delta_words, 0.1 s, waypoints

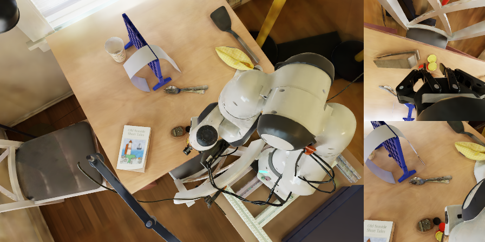R 46 1199 186, -9 99 9, -69 1 -73, 49. Camera 1236, -1 97 23, 100 1 0

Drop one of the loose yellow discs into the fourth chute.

R left 1 down 2 near 2 tipnear 1 close 1
